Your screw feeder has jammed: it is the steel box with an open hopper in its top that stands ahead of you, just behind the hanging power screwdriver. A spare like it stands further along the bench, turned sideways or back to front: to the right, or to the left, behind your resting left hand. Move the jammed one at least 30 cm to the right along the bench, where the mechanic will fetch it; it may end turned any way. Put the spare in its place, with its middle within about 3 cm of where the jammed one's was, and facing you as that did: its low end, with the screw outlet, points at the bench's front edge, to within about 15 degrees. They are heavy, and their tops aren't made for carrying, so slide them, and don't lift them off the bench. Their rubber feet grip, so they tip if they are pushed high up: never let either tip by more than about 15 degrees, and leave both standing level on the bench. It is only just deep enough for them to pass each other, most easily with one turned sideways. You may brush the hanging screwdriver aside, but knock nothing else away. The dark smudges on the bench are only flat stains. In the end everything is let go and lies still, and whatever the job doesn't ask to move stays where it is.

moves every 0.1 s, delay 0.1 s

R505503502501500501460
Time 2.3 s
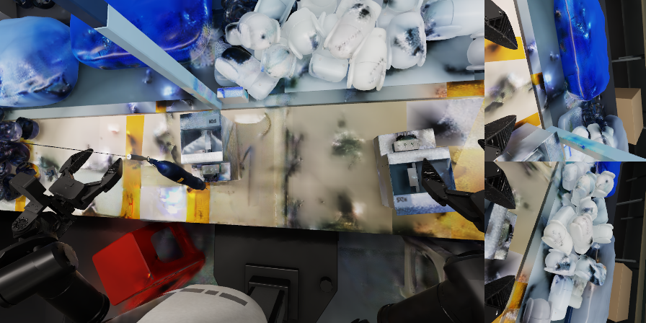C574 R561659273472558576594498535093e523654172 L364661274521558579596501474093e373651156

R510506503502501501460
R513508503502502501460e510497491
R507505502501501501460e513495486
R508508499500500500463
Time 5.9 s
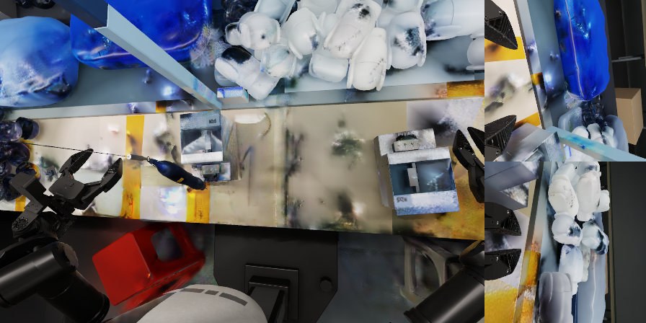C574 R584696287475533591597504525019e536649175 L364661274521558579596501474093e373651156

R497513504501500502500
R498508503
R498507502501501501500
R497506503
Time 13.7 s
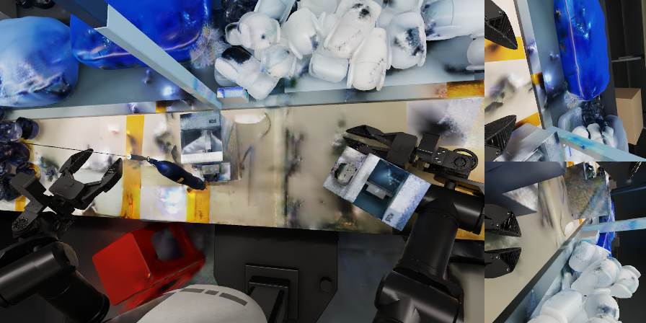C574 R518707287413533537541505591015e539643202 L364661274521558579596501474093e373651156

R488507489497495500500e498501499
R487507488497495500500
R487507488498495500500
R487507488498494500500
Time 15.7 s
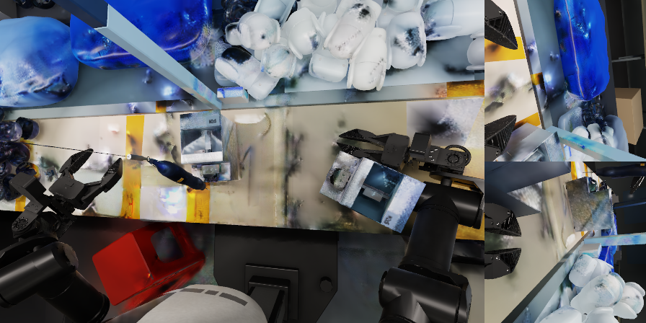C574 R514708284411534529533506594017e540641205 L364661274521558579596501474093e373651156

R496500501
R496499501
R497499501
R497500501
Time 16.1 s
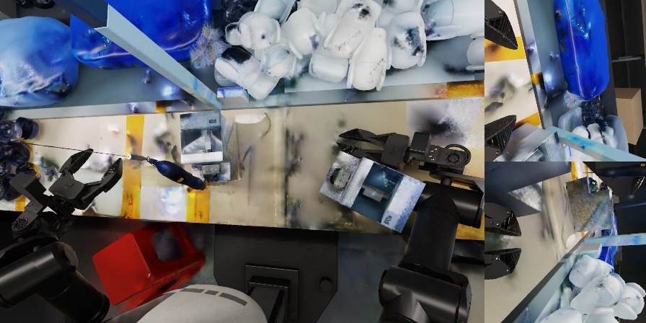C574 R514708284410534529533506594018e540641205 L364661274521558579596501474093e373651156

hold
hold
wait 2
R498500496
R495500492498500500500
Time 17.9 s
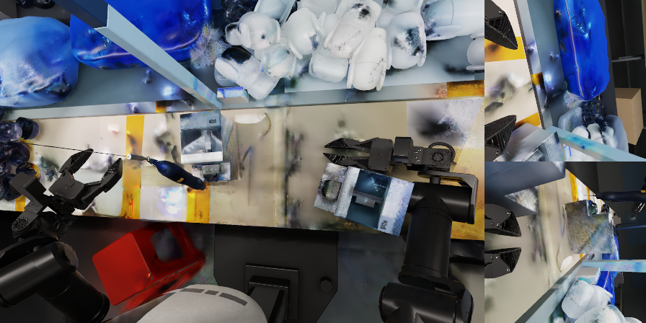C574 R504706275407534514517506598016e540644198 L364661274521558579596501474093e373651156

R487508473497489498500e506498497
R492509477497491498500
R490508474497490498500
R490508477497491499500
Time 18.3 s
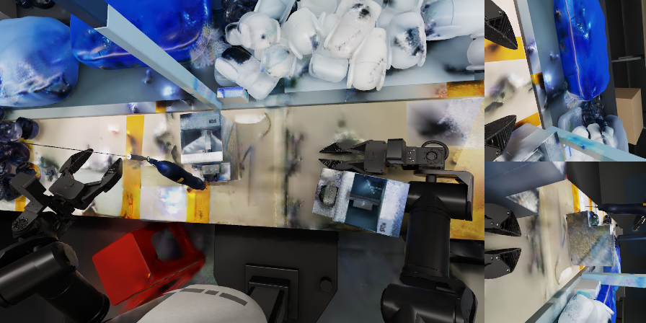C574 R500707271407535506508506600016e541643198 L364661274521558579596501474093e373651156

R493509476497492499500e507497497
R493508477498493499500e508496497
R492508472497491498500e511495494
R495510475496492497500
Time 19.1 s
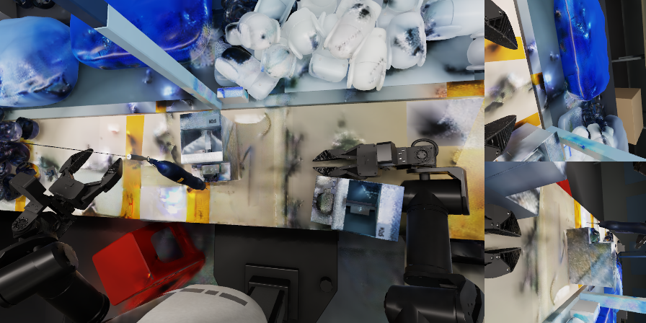C574 R496707265407536496498505600015e543642199 L364661274521558579596501474093e373651156

R498508482497495498500e507496500
R499508482497495499500e507495501
R500507484497495499500
R499508486497496498500
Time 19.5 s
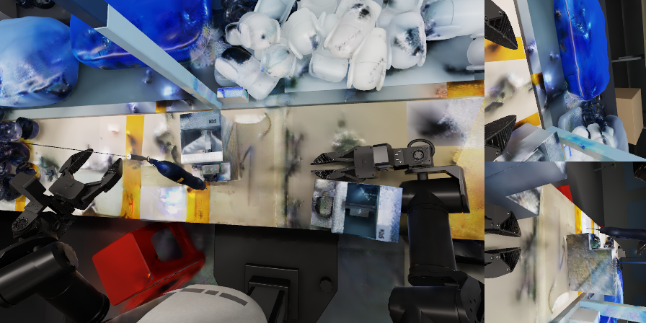C574 R495707263407536493495506600015e544641199 L364661274521558579596501474093e373651156

R499507485498496498500
R500507484498495499500
R500507483497496499500
R500507483497496499500e505497499
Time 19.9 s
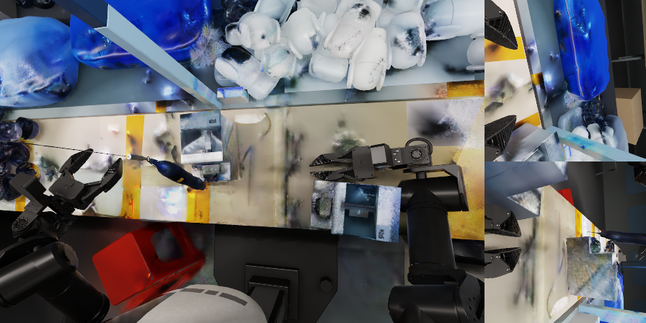C574 R494707262407536490492506599015e544641200 L364661274521558579596501474093e373651156

R500507484498496499500e506496500
R502507487498497498500
R503507488497497498500
R503507489497498498500
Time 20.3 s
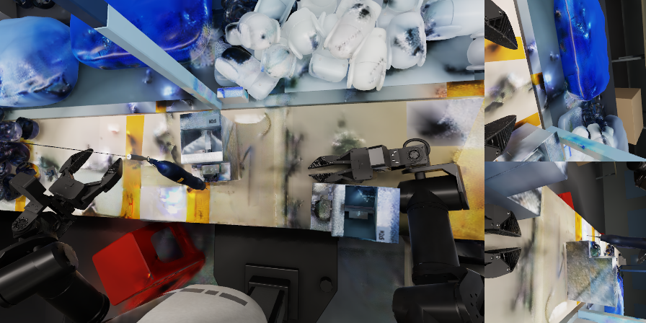C574 R494707261407536488490506599015e545640200 L364661274521558579596501474093e373651156

R503506489498498499500
R500500500500500500500
hold
R501501499
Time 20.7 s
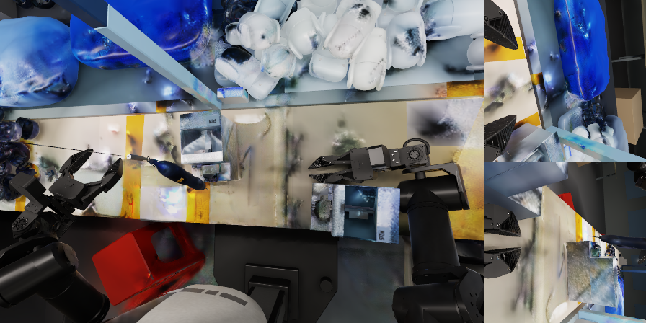C574 R494707261408536488490506599016e545640201 L364661274521558579596501474093e373651156

R502501499
R503502499
R504502499
R503501499
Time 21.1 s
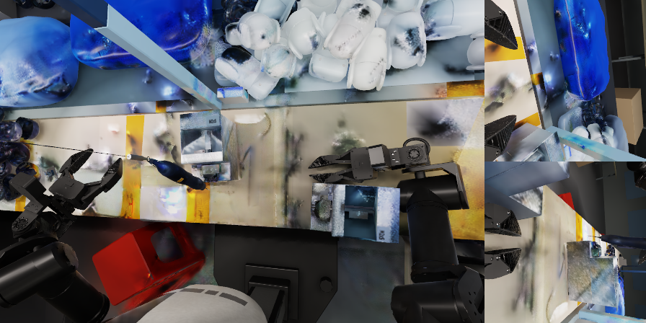C574 R494708261408536488489506599017e545640201 L364661274521558579596501474093e373651156

R502500499
R502500499
R502500499
R502500499
R502500499
R502501499
R502501499
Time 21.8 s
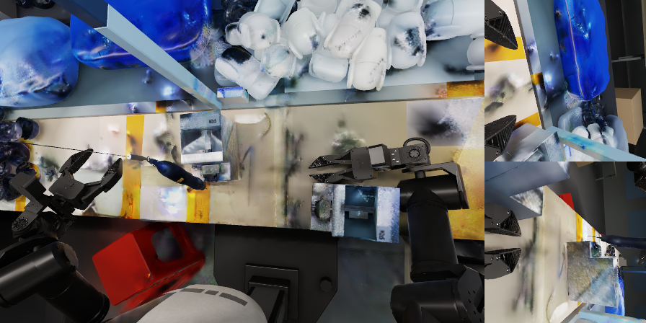C574 R494708261408536488489506599017e544640201 L364661274521558579596501474093e373651156

R502501499
R502501499
R502501499
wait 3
R501500505500501500483
R501500511500503500483
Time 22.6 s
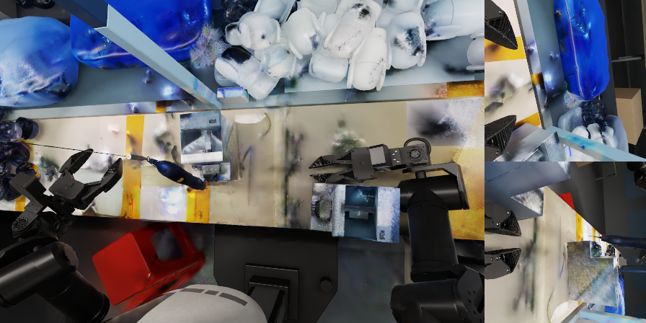C574 R495708260408536488490507599011e544640202 L364661274521558579596501474093e373651156

R500498518501505500490
R499497517501504501500
R502496516501505501500
R505495517501506501500
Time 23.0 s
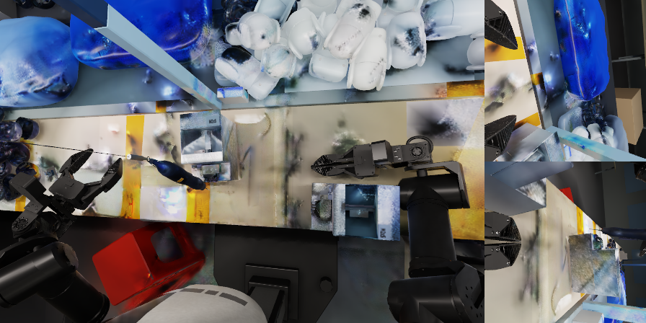C574 R495708265407536493495507600000e543640203 L364661274521558579596501474093e373651156

R508495517501506501500
R509496517501507500500
R509497516501507500500e505496501
R507497509501505501500
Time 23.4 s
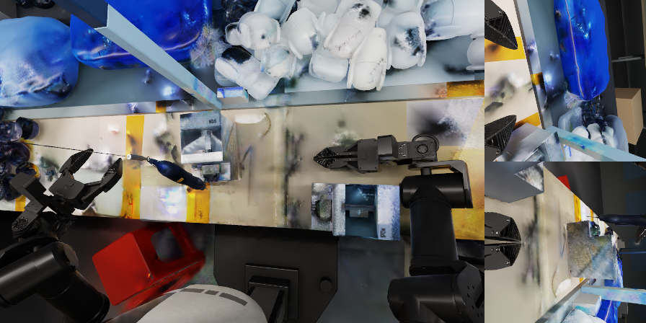C574 R498707271406535501504506600000e544639204 L364661274521558579596501474093e373651156

R509499507500504500500
R512499508500506500500
R516499510500507500500
R515498509500507501500
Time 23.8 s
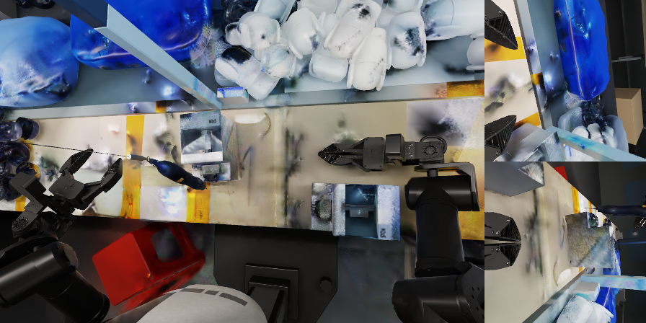C574 R502706274407535507510506599000e545638204 L364661274521558579596501474093e373651156

R515498510500507501500
R515498510500507500500
R513499508500506500500
R512498506501505500500
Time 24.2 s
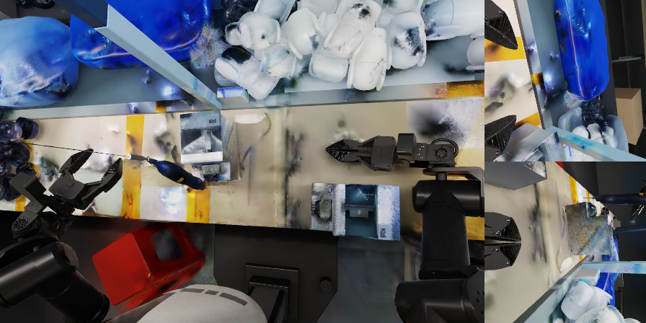C574 R507706277407534515518506598000e546638203 L364661274521558579596501474093e373651156

R514499506501506501500
R517499507500507501500
R516499507500507500500
R516499507500507500500
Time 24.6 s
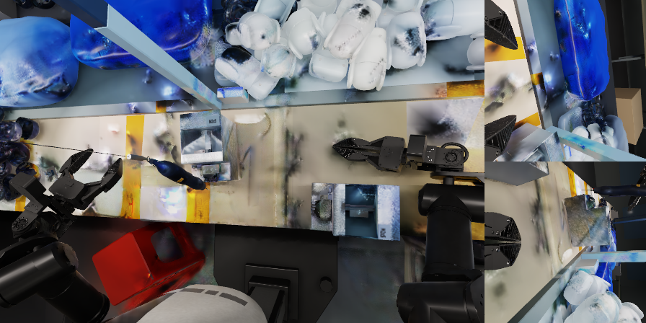C574 R512705279408533522525506597000e547638202 L364661274521558579596501474093e373651156

R517499506500507501500
R513499506500506501500
R513500505501506500500
R516500504501507500500
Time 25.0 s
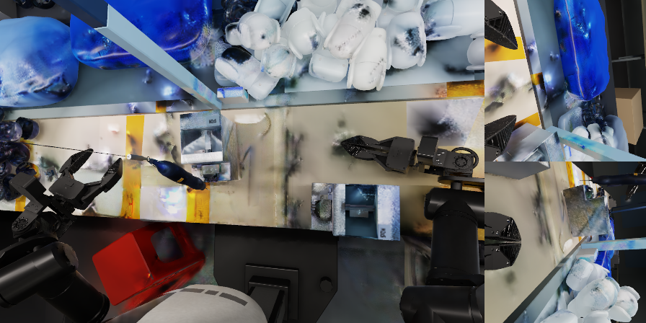C574 R516705281410532528532506595000e548638201 L364661274521558579596501474093e373651156

R518499503500507500500
R517499503500507501500
R517499503501507501500
R517500503500507500500
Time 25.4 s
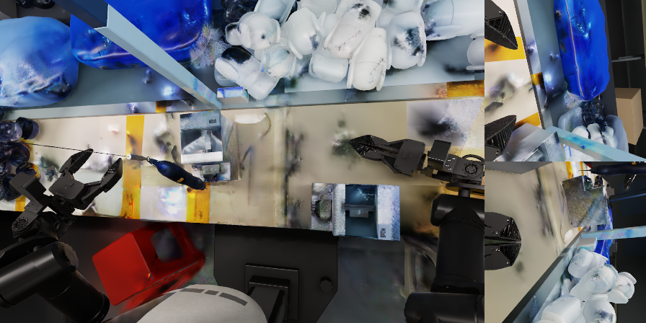C574 R523705282413531537541506591000e550638198 L364661274521558579596501474093e373651156

R513500503500505500500
R513498502501505500500
R515499501501507501500
R517500499500507501500
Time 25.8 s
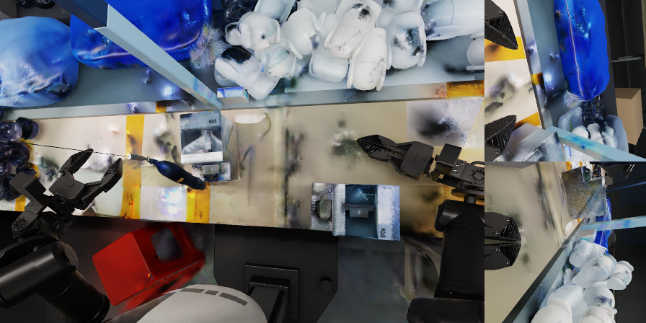C574 R527705282415531542546506588000e551637196 L364661274521558579596501474093e373651156

R517500500500507500500
R518499500501508500500
R517499499501507500500
R516500497500507500500
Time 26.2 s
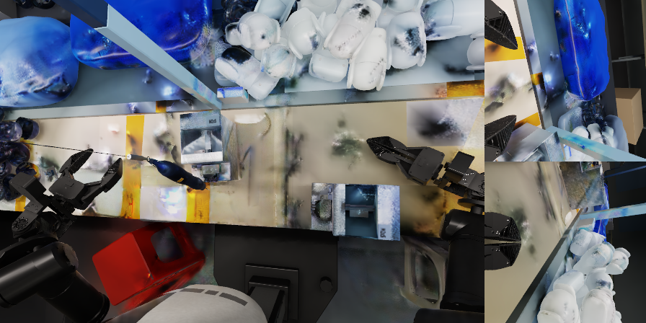C574 R534705281420530551555506583000e553637191 L364661274521558579596501474093e373651156

R516498498500508501500
R516500495500508501500
R516500495501507500500
R516500495501507500500
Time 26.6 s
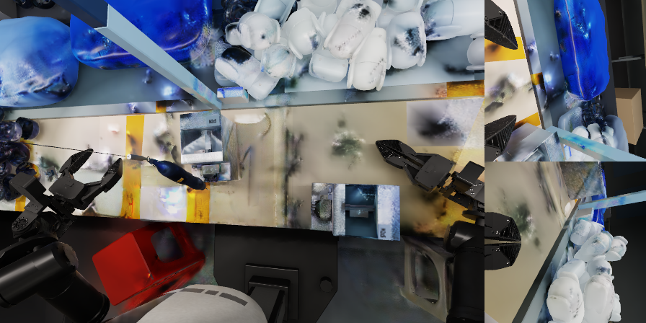C574 R539705280425529559563507577000e555637185 L364661274521558579596501474093e373651156

R513499497500506500500
R511499495500506500500
R513499494501508501500
R514500491501508501500
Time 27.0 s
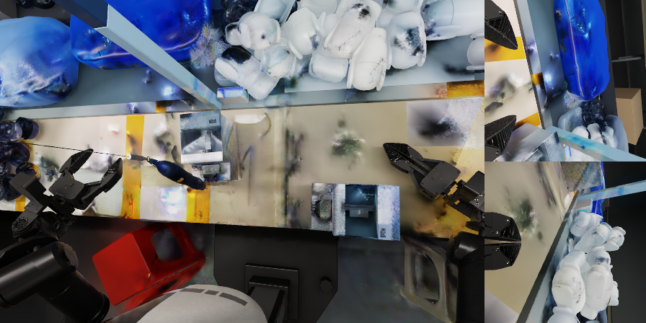C574 R544705278430528566570507571000e556636179 L364661274521558579596501474093e373651156

R514500490500508500500
R514499492500508500500
R512500490501508500500e499500479
R511500489501509500500e497500477
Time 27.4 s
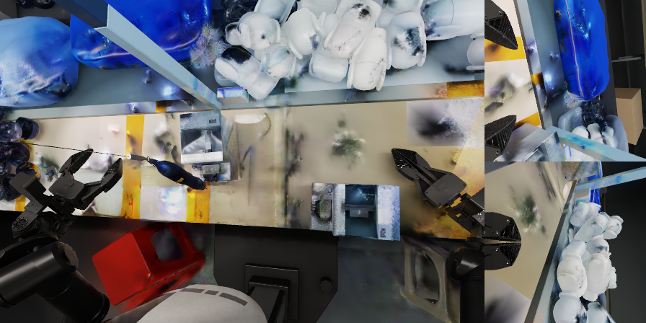C574 R548705275438527573577506563000e557635172 L364661274521558579596501474093e373651156

R510500488501509501500
R510500487500508501500
R509501489500508501500
R507500488501508500500
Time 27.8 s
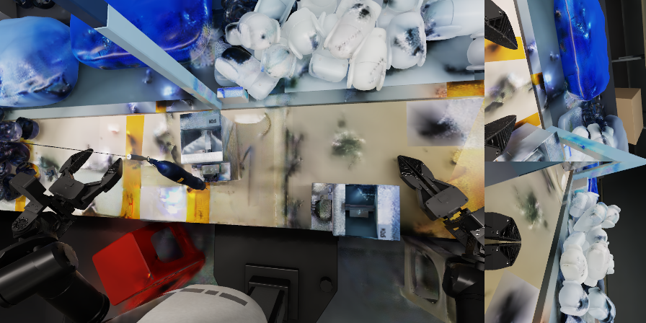C574 R552705270446526580584507554000e557634163 L364661274521558579596501474093e373651156

R506500488501508500500
R505502485500508501500
R506501486501509501500
R505501488501508500500
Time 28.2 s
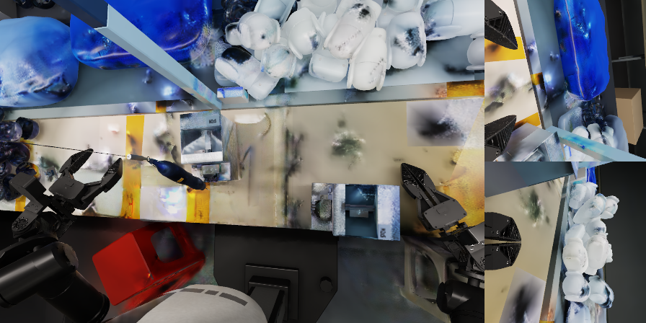C574 R554705265456525586590507544000e556633156 L364661274521558579596501474093e373651156

R502501488500507500500
R501501488501507500500
R500502487501507501500
R501503488500507501500
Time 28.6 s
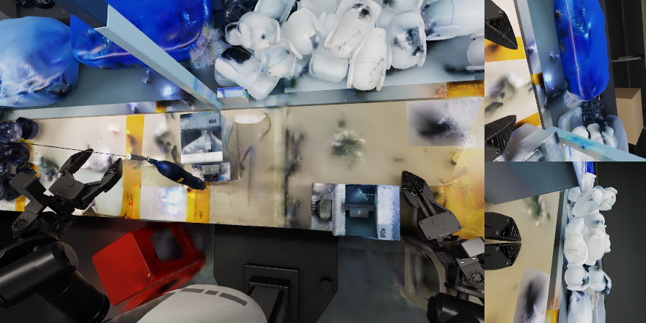C574 R554706260464524590593507535000e554632150 L364661274521558579596501474093e373651156

R502501490500506500500
R501501491501506500500
R501500494501504500500e492502491
R500501495500503500500
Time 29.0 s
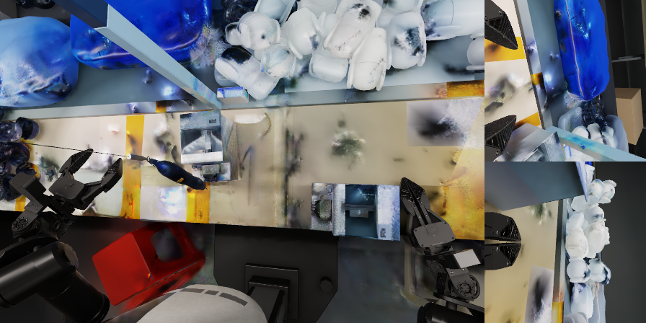C574 R553707256470523593595508529000e551632146 L364661274521558579596501474093e373651156

R502500496500504500500
R501501494500504500500
R500501494501504500500
R501501495501504500500
